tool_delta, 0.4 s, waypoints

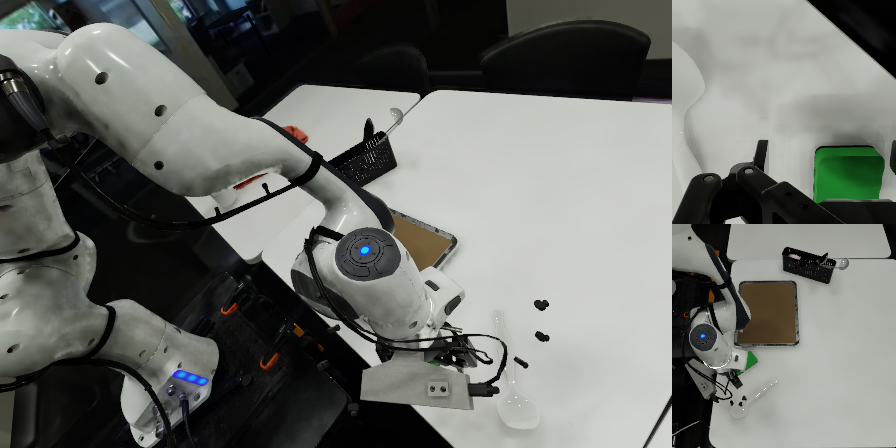R -83 602 233, 0 100 0, -98 0 21, 88. Camera 642, -29 64 71, 91 41 0

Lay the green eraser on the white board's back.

R439522507500500500499
